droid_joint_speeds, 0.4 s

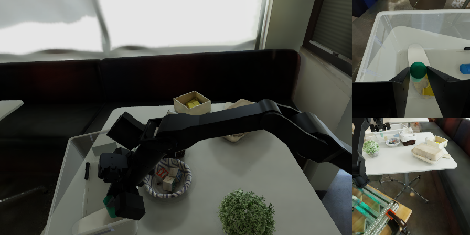R joints 30 147 131 -31 -18 -19, 535 375 98, 40 59 -70, 83 -56 1, 26. Camera 202 478 523, 56 -61 -56, -77 -63 -7

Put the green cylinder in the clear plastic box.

[0.00, 0.02, 0.02, -0.01, 0.00, 0.00, 0.54]
